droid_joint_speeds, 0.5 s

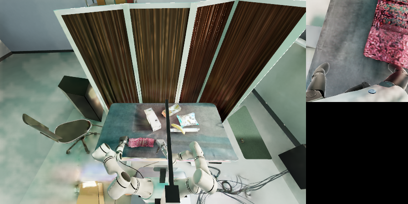R joints 64 -113 22 -87 -12 63 -47, 368 40 11, -17 44 -88, 98 18 -10, 103, tips 8 69 147, 5 159 141, -12 82 91, -28 84 84, -47 84 82. L joints -49 -79 12 -85 31 53 17, 420 329 9, 2 -43 -90, 99 10 -2, 39, tips 6 89 127, 22 122 143, 23 87 85, 38 85 72, 55 86 65. Camera -107 30 1246, 67 2 -74, 0 -100 -3

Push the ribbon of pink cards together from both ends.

[0.07, -0.01, -0.01, 0.04, 0.03, -0.02, 0.04, 0.00, 0.000, 0.000, 0.000, 0.000, 0.000, 0.000, 0.000, 0.000, 0.000, 0.000, 0.000, 0.000, 0.000, 0.000, 0.000, -0.05, -0.03, -0.01, -0.05, -0.08, 0.05, 0.07, 0.61, 0.000, 0.000, 0.000, 0.000, 0.000, 0.000, 0.000, 0.000, 0.000, 0.000, 0.000, 0.000, 0.000, 0.000, 0.000]
